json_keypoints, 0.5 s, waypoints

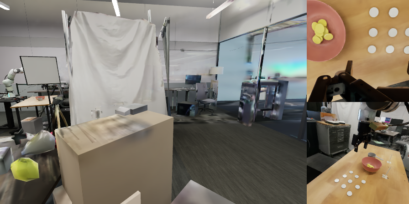R 679 73 205, 0 0 -100, -1 100 0, 83. Camera 2899 -3476 615, 7 98 -20, 100 -7 0
{"arm": {"points": [678.4, 73.3, 325.1, 679.1, 21.8, 205.1, 678.2, 124.9, 205.1]}}

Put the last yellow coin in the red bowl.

{"done": true}
